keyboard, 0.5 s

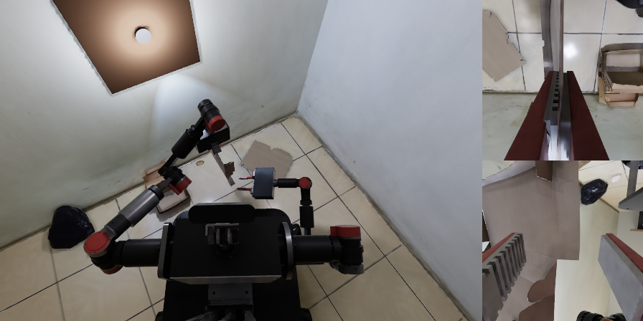R -4 1103 475, -95 30 12, -11 5 -99, 47. L -118 942 557, 0 100 1, -87 1 -49, 1. Camera 1490, 0 88 48, 100 0 0

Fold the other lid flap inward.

R> d13 f25 s1 i1 e5 l2 L> f2 s2 k1 q11 x1
